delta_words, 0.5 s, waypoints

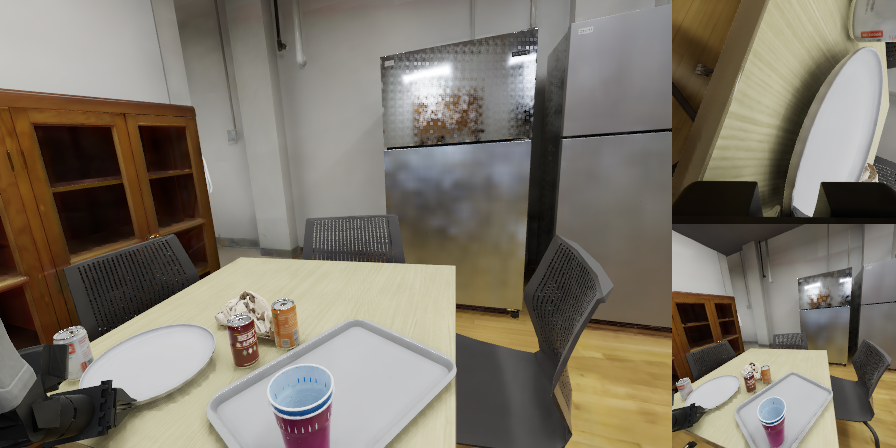R -414 431 515, -16 61 77, -12 -79 60, 8. Camera 452, -2 23 97, 100 8 0

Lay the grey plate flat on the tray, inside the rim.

R right 3 up 66 near 2 tipaway 14 cw 1 tipleft 3 close 8
